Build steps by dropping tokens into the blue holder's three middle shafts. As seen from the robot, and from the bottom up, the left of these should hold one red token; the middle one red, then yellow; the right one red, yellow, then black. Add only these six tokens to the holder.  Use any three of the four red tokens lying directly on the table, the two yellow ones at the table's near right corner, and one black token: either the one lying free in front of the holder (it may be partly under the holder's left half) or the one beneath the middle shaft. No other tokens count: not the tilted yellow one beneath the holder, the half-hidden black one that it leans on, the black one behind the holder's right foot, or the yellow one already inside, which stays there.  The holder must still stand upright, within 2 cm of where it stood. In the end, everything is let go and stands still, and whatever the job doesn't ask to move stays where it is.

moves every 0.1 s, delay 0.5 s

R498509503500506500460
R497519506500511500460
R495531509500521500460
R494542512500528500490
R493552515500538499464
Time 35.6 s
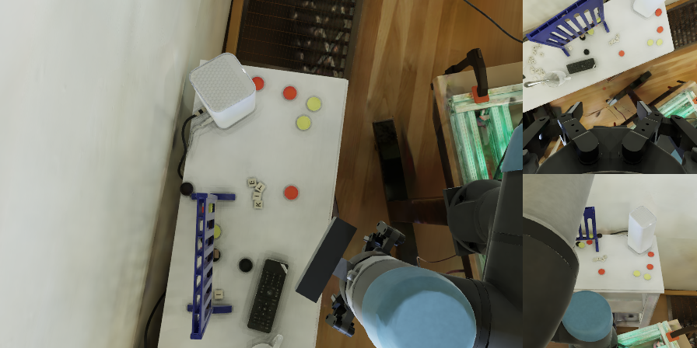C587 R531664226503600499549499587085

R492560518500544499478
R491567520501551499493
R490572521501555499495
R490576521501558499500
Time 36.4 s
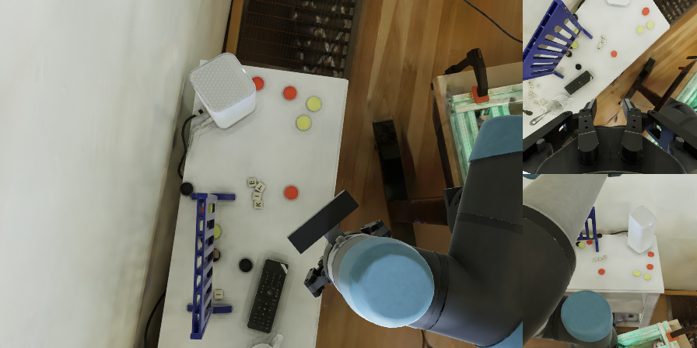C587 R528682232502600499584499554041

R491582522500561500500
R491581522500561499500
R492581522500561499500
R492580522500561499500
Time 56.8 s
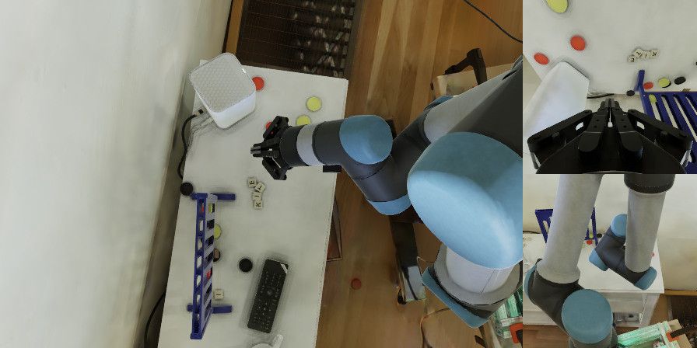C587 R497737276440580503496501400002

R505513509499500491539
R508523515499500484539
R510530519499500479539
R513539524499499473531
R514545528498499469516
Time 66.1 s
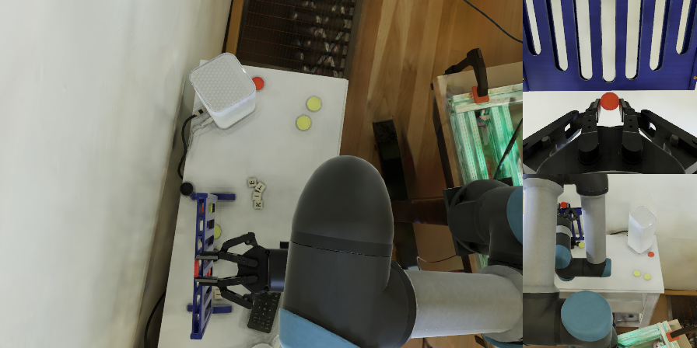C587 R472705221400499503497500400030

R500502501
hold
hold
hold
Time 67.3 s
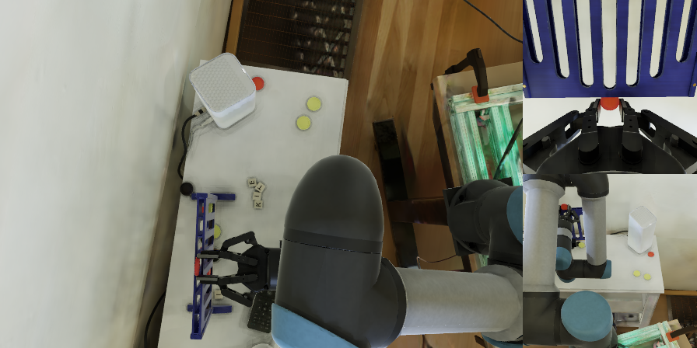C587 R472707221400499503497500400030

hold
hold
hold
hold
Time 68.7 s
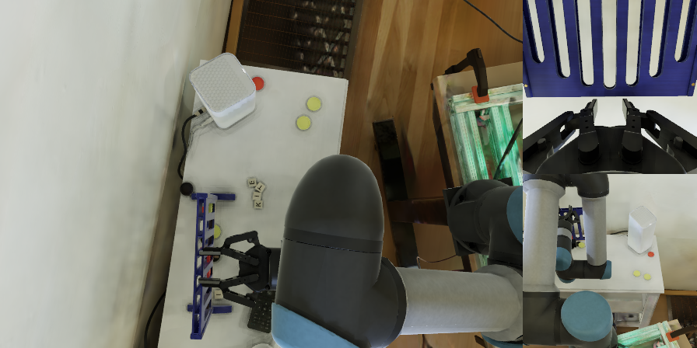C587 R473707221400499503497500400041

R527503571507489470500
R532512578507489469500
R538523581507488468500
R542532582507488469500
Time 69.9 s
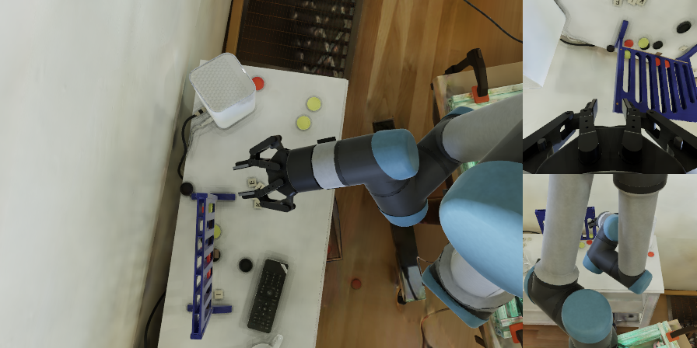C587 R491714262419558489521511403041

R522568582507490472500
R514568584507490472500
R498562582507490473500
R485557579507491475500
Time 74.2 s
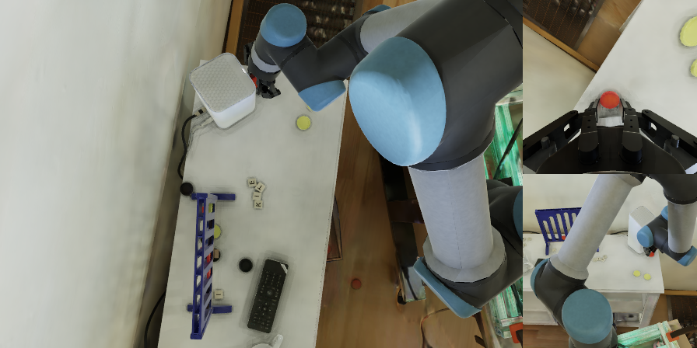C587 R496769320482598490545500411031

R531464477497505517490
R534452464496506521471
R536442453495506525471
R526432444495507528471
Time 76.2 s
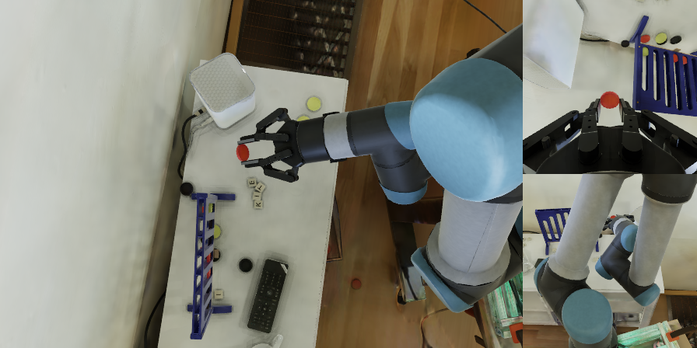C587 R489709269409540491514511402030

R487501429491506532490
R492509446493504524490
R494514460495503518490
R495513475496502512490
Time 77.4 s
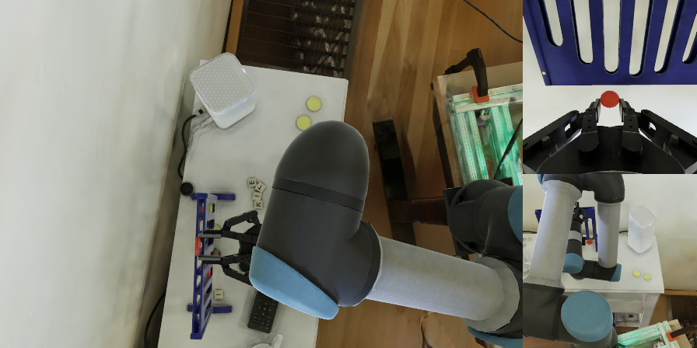C587 R474702230402480503497500400030

R500508500
R501509500
R501509500
R501509500
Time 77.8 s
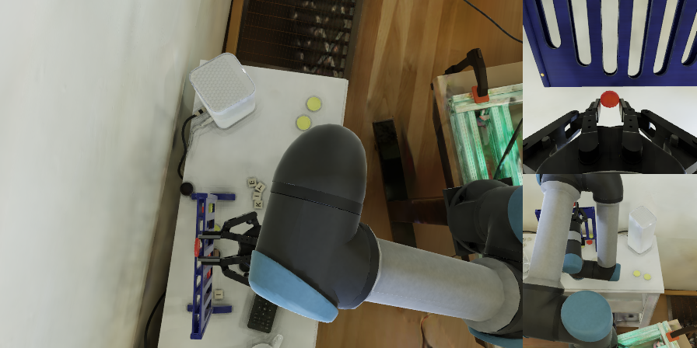C587 R473702230402480503496500400030

R500508500
R500507500
R500505500
R500504500
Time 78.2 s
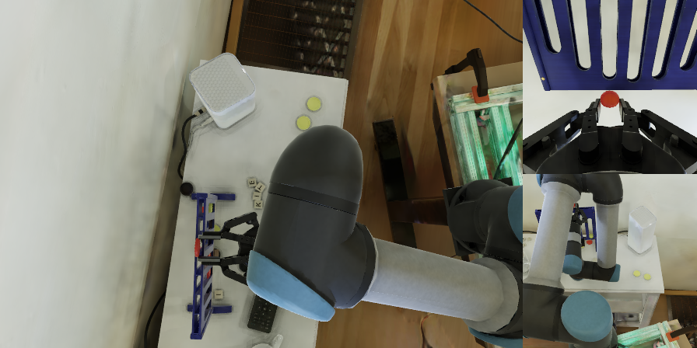C587 R473704229402479503496500400030

R500503500
hold
hold
hold
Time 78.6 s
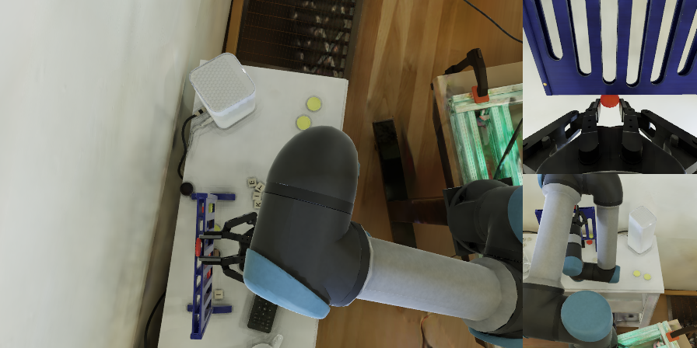C587 R473706229402479503496500400030

hold
R500499501500500500514
R500499501500500500511
R500499500500500500511
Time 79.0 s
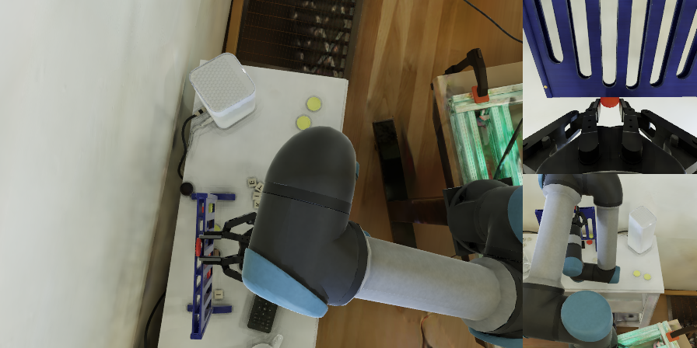C587 R473707229402479503496500400030

R500499500500500500511
R500499500500500500511
hold
hold
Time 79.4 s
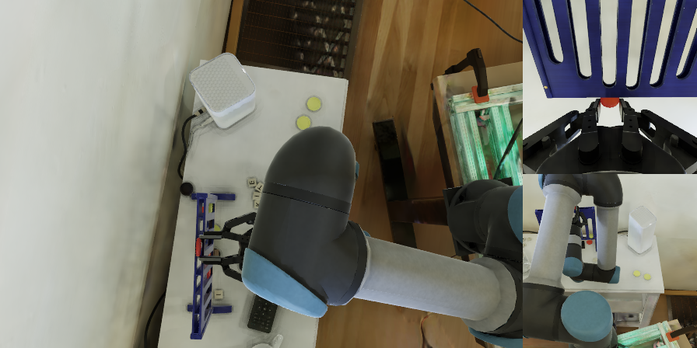C587 R473707229402479503496500400030

hold
hold
hold
hold
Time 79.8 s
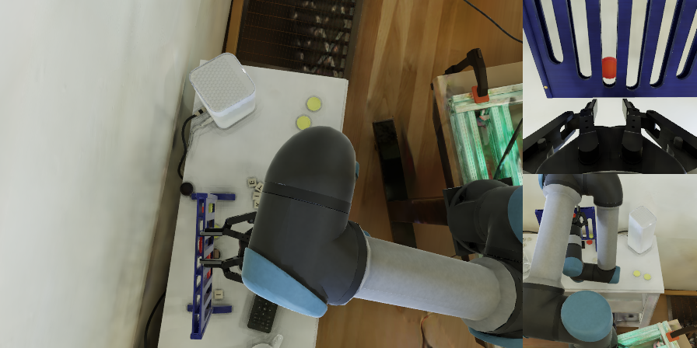C587 R473707229402479503497500400041

hold
hold
hold
R504497500
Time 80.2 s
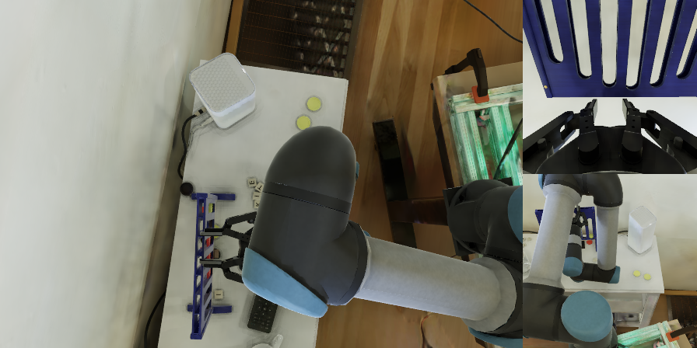C587 R473707229402479503497500400041

R507493500
R513491502500500496500
R517491504499500492500
R520494510499500486500
R522498515499500481500
R522505522499500476500
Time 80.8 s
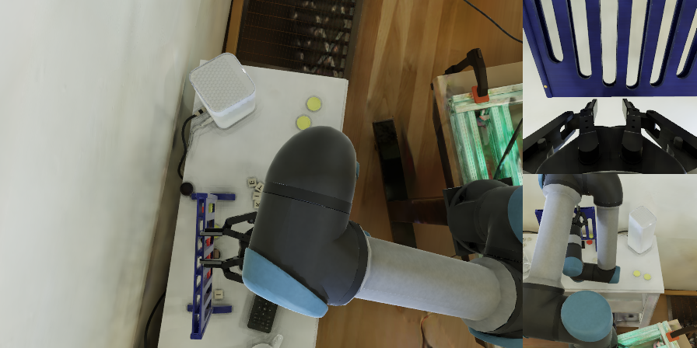C587 R473707229402480503497500400041

R522511529499500473500
R521521536499500469500
R520529542499500466500
R520538548498500463500
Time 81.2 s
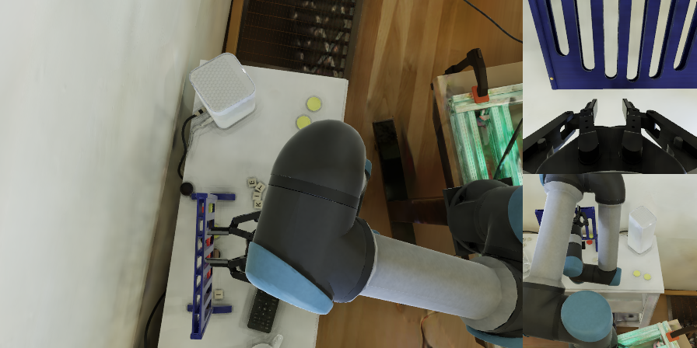C587 R477705230401485503497500400041

R520545552498500460500
R521551555498500459500
R523555557498500458500
R526557558498499458500
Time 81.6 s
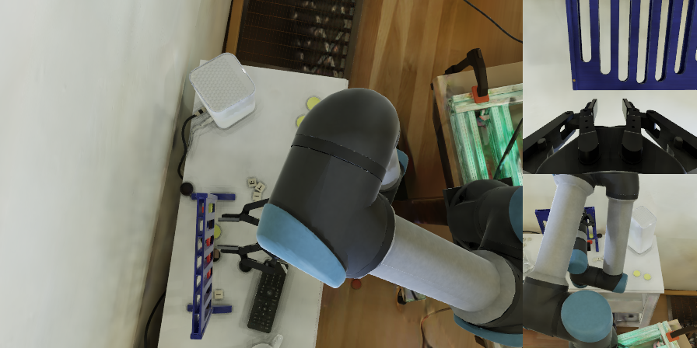C587 R482707237400507504496501400041

R529558558498499458500
R533558558498499458500
R537557558498500458500
R541555559498500458500
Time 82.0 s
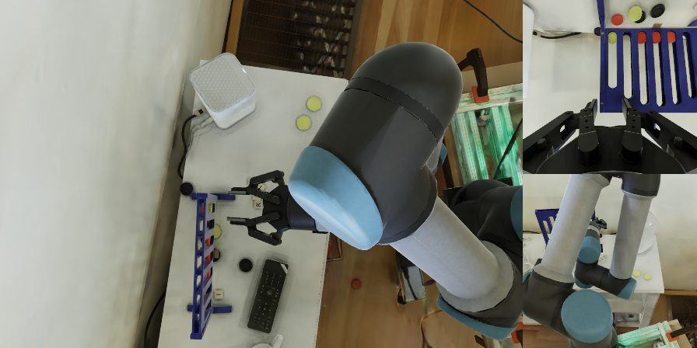C587 R486717250408539504496501400041

R545552560498500458500
R549550560498500459500
R553548560498500460500
R554544556499499462500
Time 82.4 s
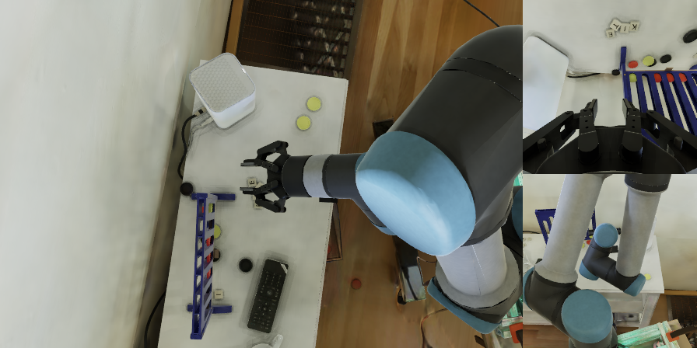C587 R492731264427569503496501400041

R554542553499499465500
R549538546499499469500
R544536540499500473500
R534532530499500480500
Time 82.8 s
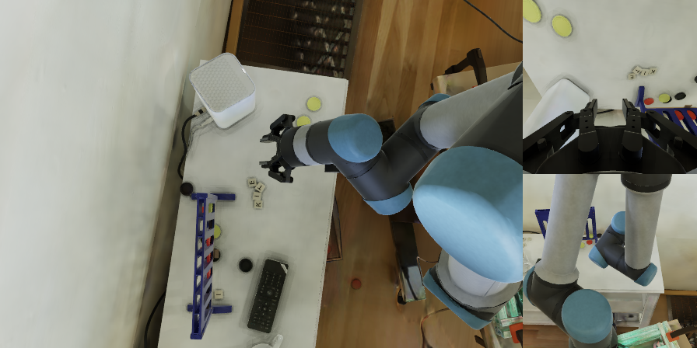C587 R503745278455589502496500400041

R525529522499500485500
R516522514500500490500
R509516509500500494500
R505511505500500496500
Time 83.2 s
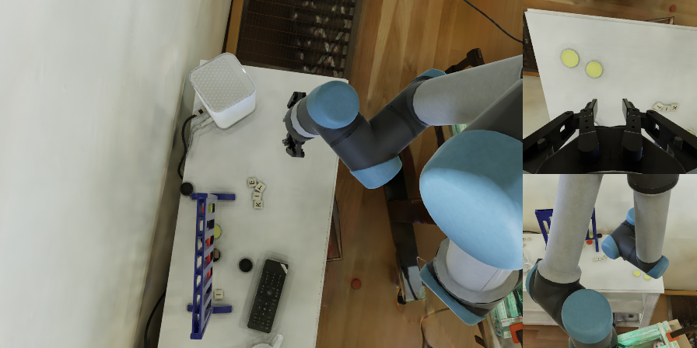C587 R515755290483599501497500400041

R502507503
R501504502
R500503502
R500502501
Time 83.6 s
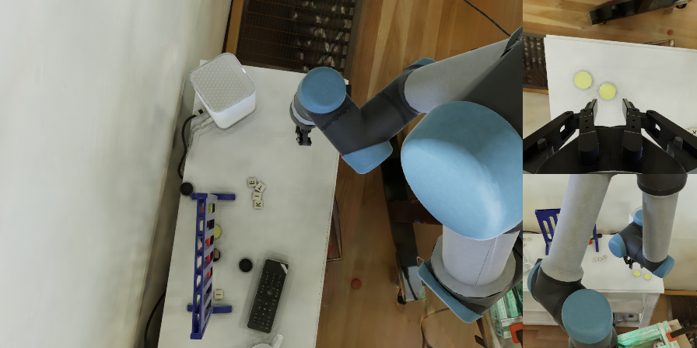C587 R523762296498600500497500400041

R500502501
hold
hold
R500503500
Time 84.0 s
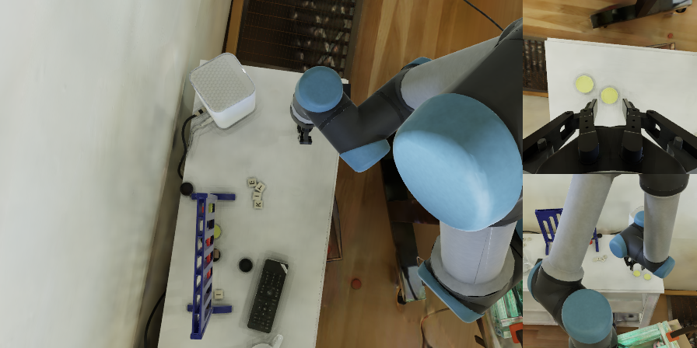C587 R523763297500600500497500400041

R500506500
R501509500
R501512500
R501513500
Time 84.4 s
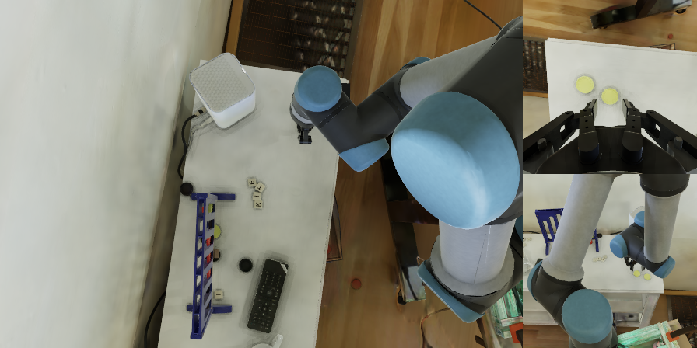C587 R523764297500600500497500400041

R501513500
R501511500
R501509500
R500506500
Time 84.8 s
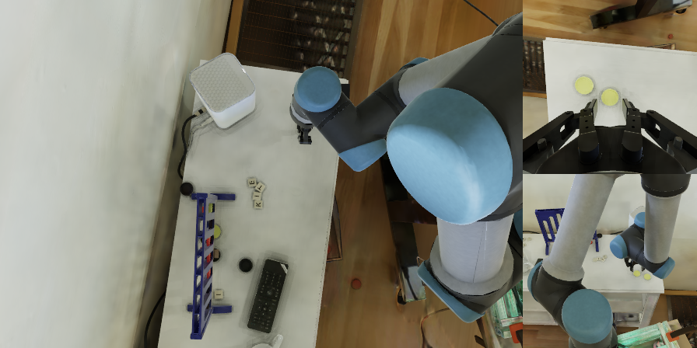C587 R523765297500600500497500400041

R500504500
R500502501
hold
hold
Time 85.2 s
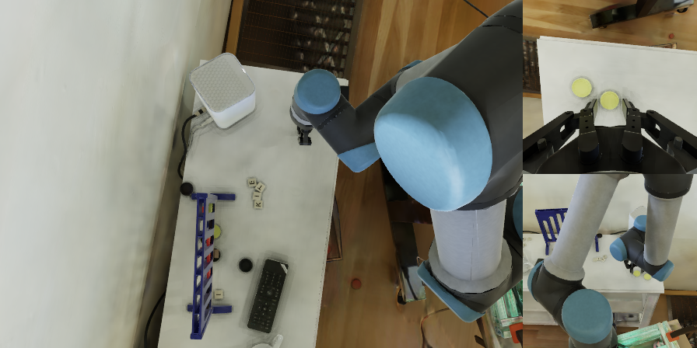C587 R524769297500600500497500400041

hold
R500499500500500501491
R500499500500500501491
R500499500500500500491
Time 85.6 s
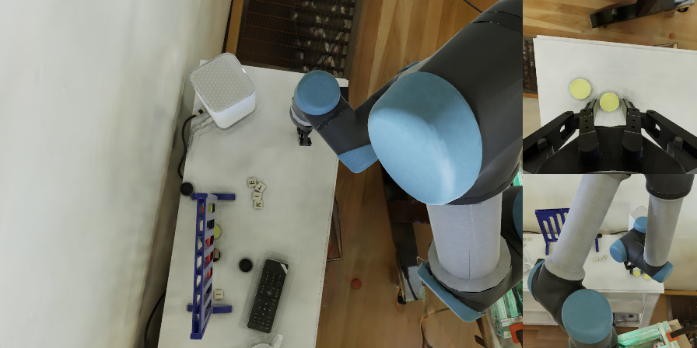C587 R524770297500600500497500400041

hold
R500500499500500500495
hold
hold
R497491496500500504469
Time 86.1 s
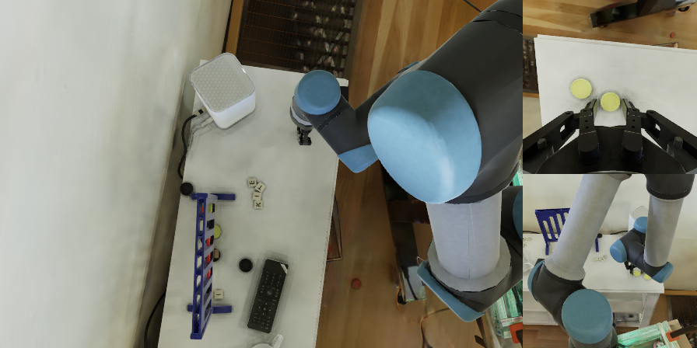C587 R524770297500600500497500400038

R493483493500500508469
R485473484500500513470
R477465476501500518490
R468458465501500522471
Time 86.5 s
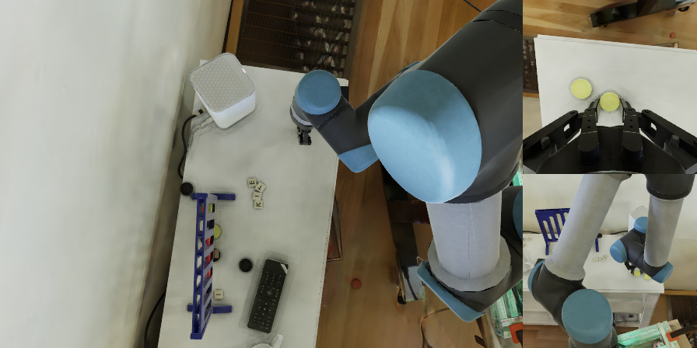C587 R524770297500600500497500400031

R461453456501500526471
R456448447501500529471
R453444440501500531490
R453441436501500533490
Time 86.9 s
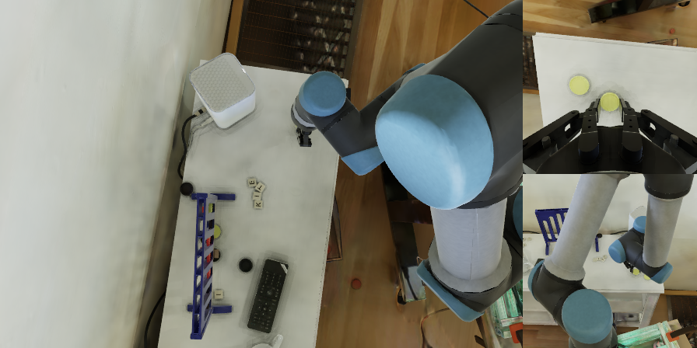C587 R522767295495600500497500400029

R454439433501499533490
R456437432501499534490
R458435431501499534490
R461434431501499535490
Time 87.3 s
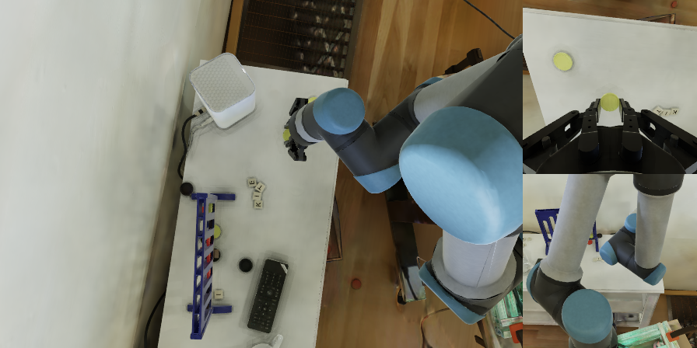C587 R514756286475597501496500400029

R464434431501499535490
R467434431501500535490
R469434431500500536490
R471434431500500537490
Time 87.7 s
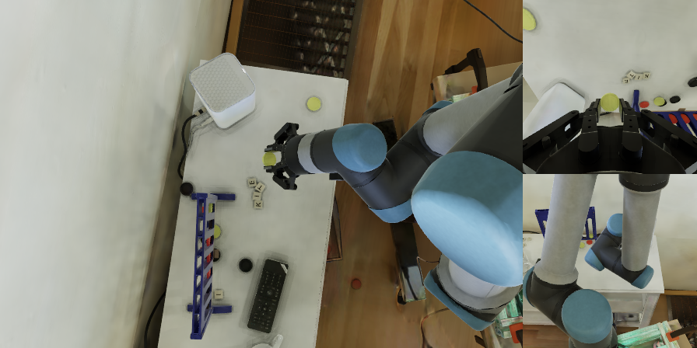C587 R502742271449586502496500400029

R473435432500499537490
R474440435500499537490
R475445439500499537490
R475455445500499535490
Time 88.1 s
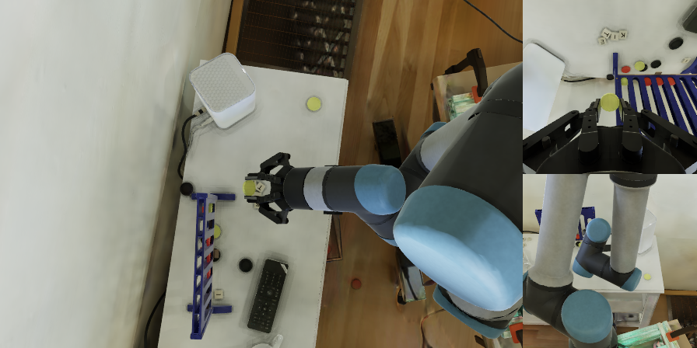C587 R493726255427568503496501400029

R476464450500500533490
R474477458500500530490
R473488464500500527490
R474499474500500521490
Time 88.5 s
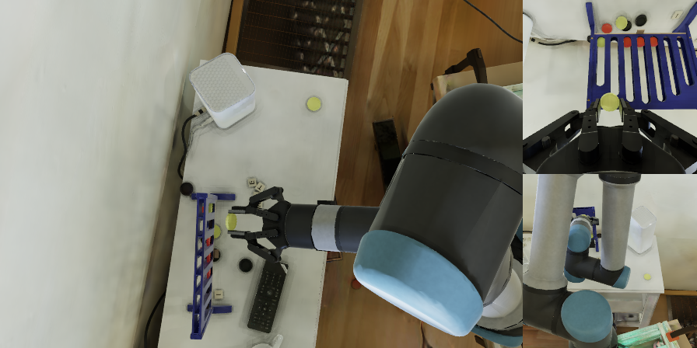C587 R485711239410543504496501400029

R476506481500500516490
R482509488500500511490
R487508493500500507490
R492506496500500504490
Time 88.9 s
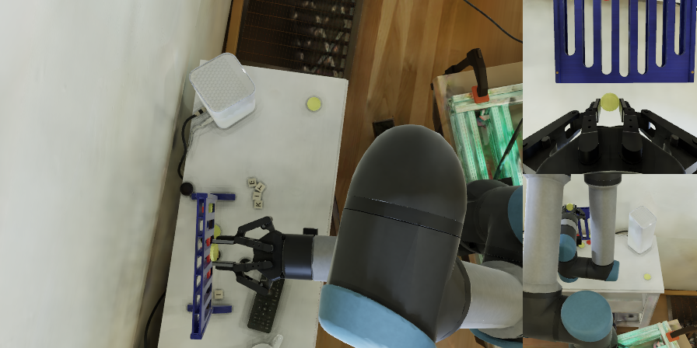C587 R479701227401516503497500400030

R496504498
R498503499
R499502500
R499502500
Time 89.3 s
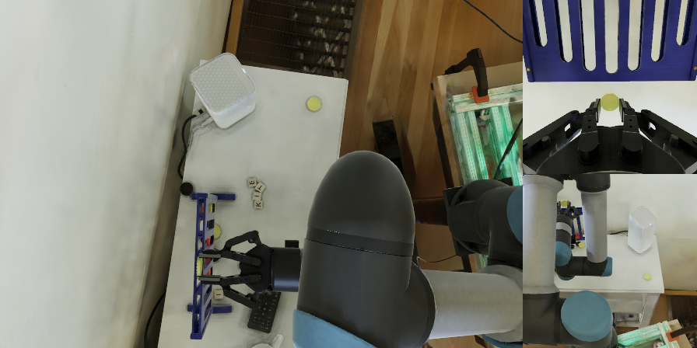C587 R473701221400500503497500400030

hold
hold
R501503500
R501505500
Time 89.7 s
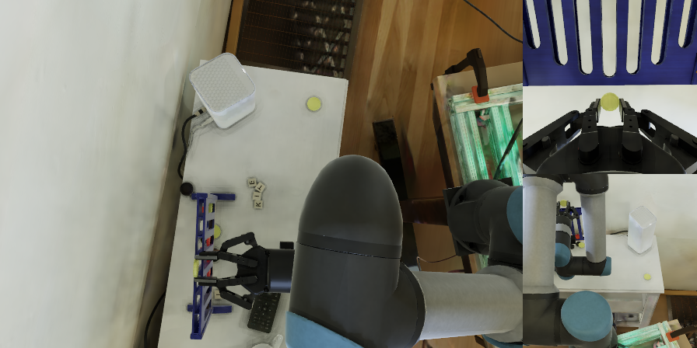C587 R472702221400499503497500400030

R502507500
R502509500
R501509500
R501508500
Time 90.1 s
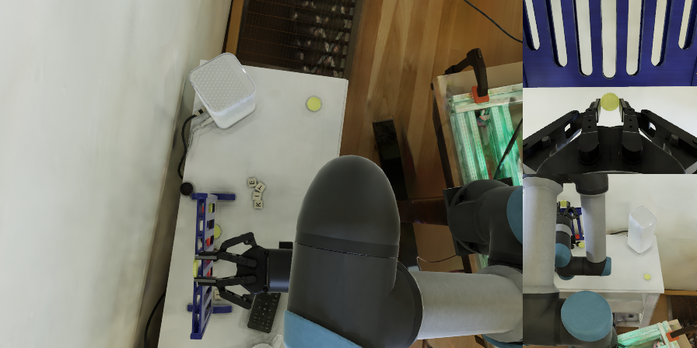C587 R472703221400499503497500400030

R500507500
R500506500
R500505500
R500504500
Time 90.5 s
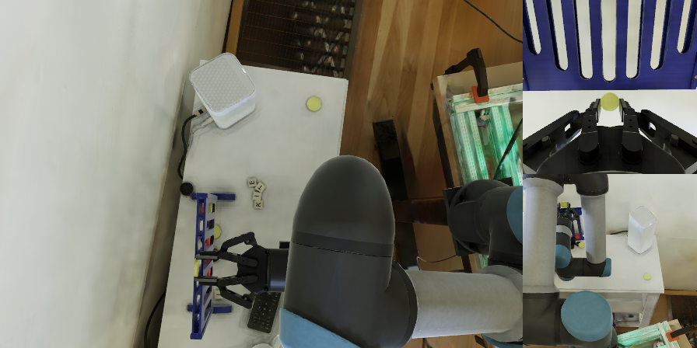C587 R472705221400499503497500400030

R500503500
hold
hold
hold
